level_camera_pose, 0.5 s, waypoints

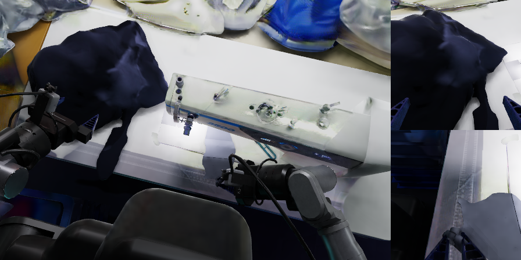R 78 1011 123, -74 67 8, 10 0 99, 14. L -297 866 297, 38 59 71, 89 -2 -45, 103. Camera 1070, 1 96 26, 100 -1 0
R520753281426567508510500599014 L426716324538559571589498455103

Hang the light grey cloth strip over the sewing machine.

R536710274412545517496457590000
